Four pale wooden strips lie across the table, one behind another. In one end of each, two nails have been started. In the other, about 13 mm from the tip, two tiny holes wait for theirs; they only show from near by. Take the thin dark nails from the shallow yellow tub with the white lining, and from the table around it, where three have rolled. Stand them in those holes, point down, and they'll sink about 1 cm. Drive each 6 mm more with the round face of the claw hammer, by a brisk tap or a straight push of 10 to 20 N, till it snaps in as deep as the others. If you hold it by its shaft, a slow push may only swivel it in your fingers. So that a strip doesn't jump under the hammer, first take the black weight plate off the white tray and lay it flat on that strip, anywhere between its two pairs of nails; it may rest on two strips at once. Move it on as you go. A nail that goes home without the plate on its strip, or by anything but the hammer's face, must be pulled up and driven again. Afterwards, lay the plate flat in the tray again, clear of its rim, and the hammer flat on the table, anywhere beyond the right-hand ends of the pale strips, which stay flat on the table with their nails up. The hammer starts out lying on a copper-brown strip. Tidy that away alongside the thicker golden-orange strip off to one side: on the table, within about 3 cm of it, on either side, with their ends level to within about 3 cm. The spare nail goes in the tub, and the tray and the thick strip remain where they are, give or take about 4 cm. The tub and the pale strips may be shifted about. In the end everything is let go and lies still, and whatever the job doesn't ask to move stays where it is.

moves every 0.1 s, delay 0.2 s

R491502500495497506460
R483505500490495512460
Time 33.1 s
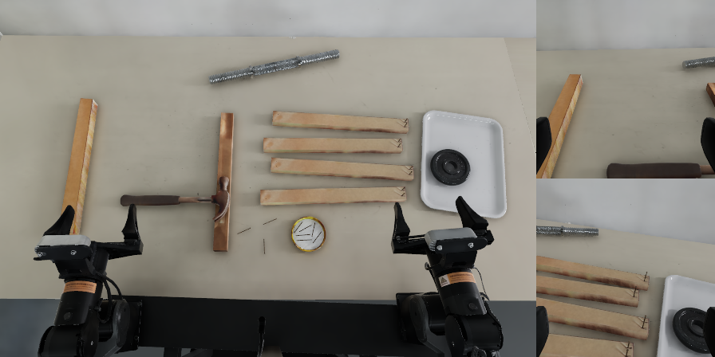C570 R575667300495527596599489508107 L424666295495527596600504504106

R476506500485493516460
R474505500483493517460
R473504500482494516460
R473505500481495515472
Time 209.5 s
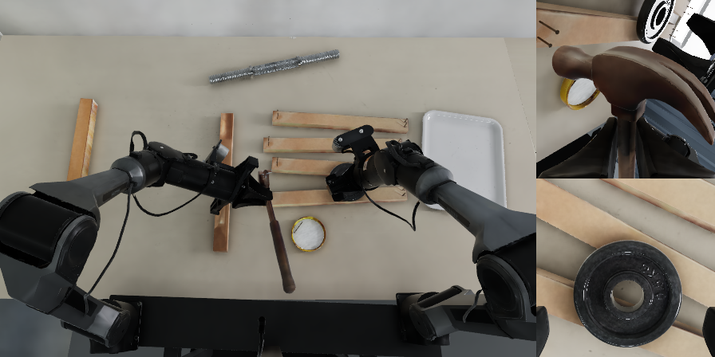C570 R548697321491597522591500541106 L500683305585552489552422535013

L504483505506503492490
L505482504505503492490
L506482505505502492490
L506480505505502491490
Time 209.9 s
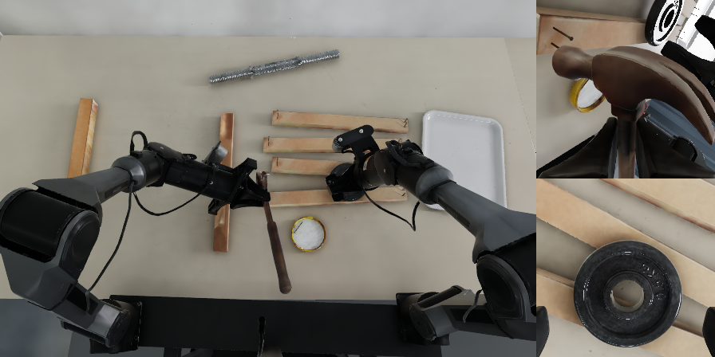C570 R548697321491597522591500541106 L499686306584553488553422534013

L507478505505502491490
L508475505505502491490
L508473505505502491490
L508473504505502491490
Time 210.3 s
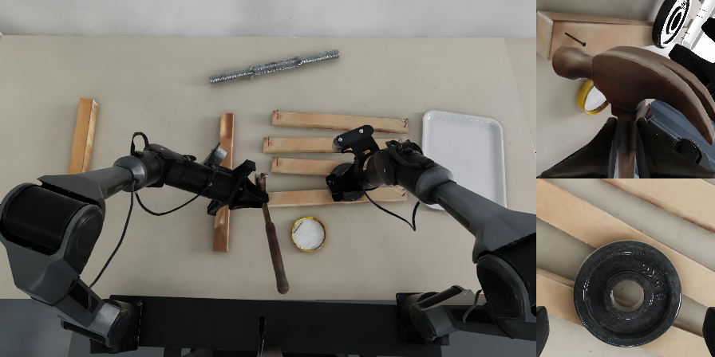C570 R548697321491597522591500541106 L498688306584553488553423535013

L509473504505502491490
L508474504505502492490
L507479503504502494490
L504487502503501496490
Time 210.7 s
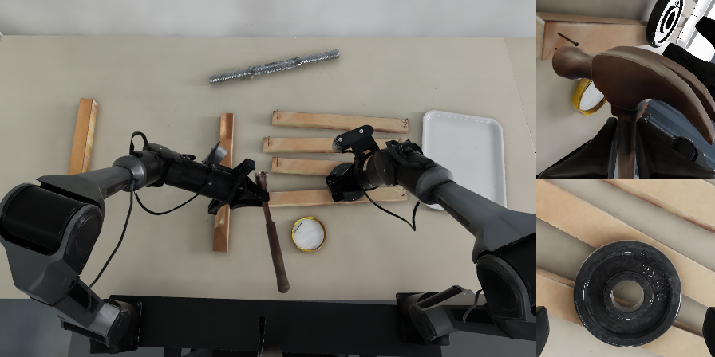C570 R548697321491597522591500541106 L499684306586549489550420533013

L501494501
L500499500
hold
hold
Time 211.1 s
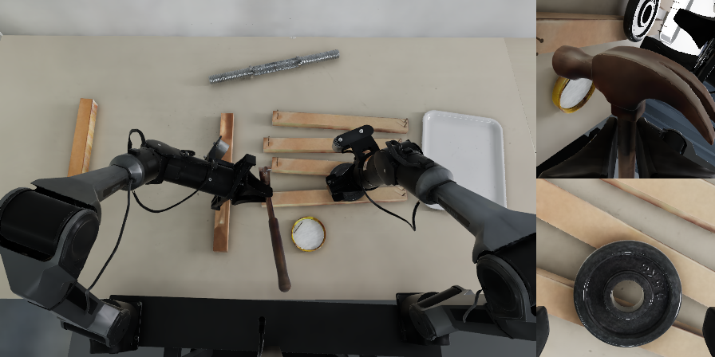C570 R548697321491597522591500541106 L500681307588547489548417530013

hold
L502503501
L504506503
L503509504
L502512503
L501514502
L501515501
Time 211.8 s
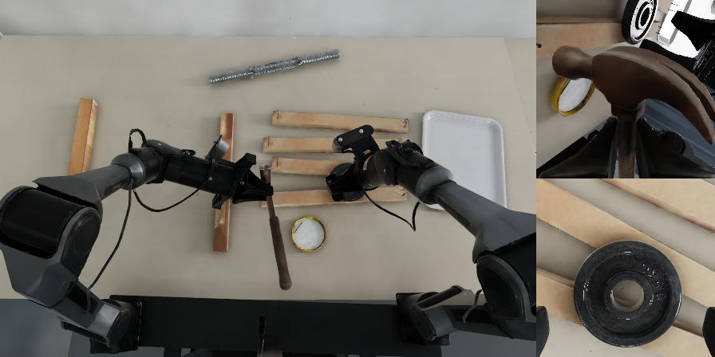C570 R548697321491597522591500541106 L501682308588546490547417530013

L499519499498500504490
L498524496498500506490
L496527495497499508490
L494527493497499508490
